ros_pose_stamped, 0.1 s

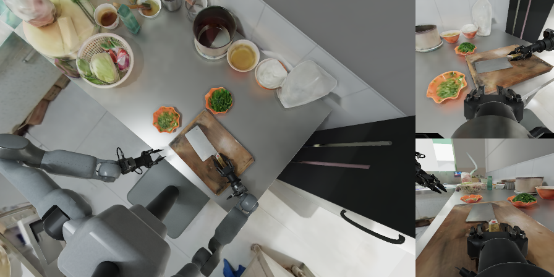R 474 -65 33, 25 93 -29, 97 -26 0, 53. L 301 174 108, 70 -38 -61, -48 -88 0, 37. Camera 472 6 1230, 4 3 -100, 64 -77 0
right_pose: {position: {x: 0.4739, y: -0.0648, z: 0.0327}, orientation: {x: -0.637, y: -0.488, z: -0.473, w: 0.365}}
right_gripper: {position: 0.0531}
left_pose: {position: {x: 0.3012, y: 0.1736, z: 0.1084}, orientation: {x: 0.870, y: -0.221, z: 0.428, w: 0.108}}
left_gripper: {position: 0.0371}

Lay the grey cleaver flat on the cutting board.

right_pose: {position: {x: 0.4757, y: -0.0658, z: 0.0344}, orientation: {x: -0.637, y: -0.486, z: -0.474, w: 0.364}}
right_gripper: {position: 0.0549}
left_pose: {position: {x: 0.3013, y: 0.1735, z: 0.1084}, orientation: {x: 0.870, y: -0.221, z: 0.428, w: 0.108}}
left_gripper: {position: 0.0381}
